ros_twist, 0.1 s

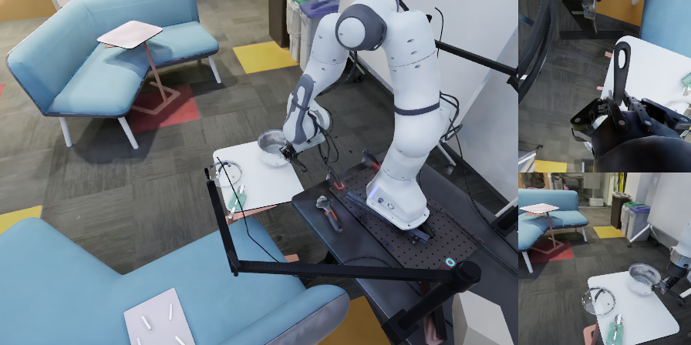R 394 136 103, 0 0 -100, 1 100 0, 24. Camera -330 743 1057, 57 -34 -75, -52 -86 0

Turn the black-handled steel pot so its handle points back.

twist: {linear: {x: 0.001, y: -0.003, z: 0.000}, angular: {x: 0.00, y: 0.00, z: 0.00}}
gripper: {position: 0.000}
